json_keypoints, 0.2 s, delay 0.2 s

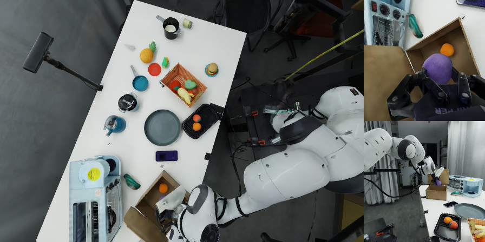R 819 294 187, 53 9 -84, -82 -18 -54, 63. Camera 668 -52 886, -2 -10 -99, -98 18 0
{"arm": {"points": [755.8, 283.2, 288.2, 853.6, 301.4, 209.3, 785.2, 286.5, 164.7]}}

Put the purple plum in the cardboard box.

{"arm": {"points": [746.7, 343.3, 268.5, 828.2, 370.1, 181.8, 795.8, 355.2, 157.5]}}
